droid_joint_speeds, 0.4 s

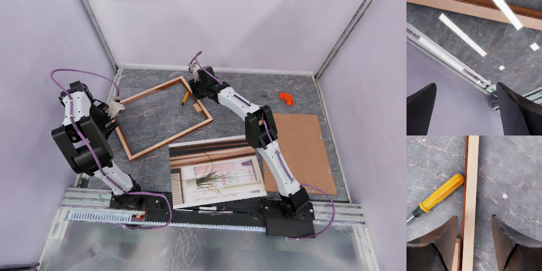R joints 36 152 134 -20 1 -1, 544 95 60, 64 46 -62, 59 -81 1, 41. L joints 32 95 74 -63 6 77, 256 481 115, 13 -5 -99, -72 -69 -6, 73. Camera -166 33 910, 48 2 -88, 6 -100 1

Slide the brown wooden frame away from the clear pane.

[0.00, 0.09, 0.01, 0.08, 0.00, 0.00, 0.52, 0.01, 0.19, -0.30, 0.43, -0.10, 0.14, 0.10]
